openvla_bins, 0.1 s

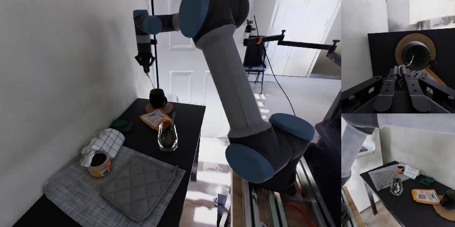R -143 -262 989, 2 82 57, 94 18 -29, 7. Camera 568, -3 -84 -54

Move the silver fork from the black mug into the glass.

132 123 108 128 126 130 0
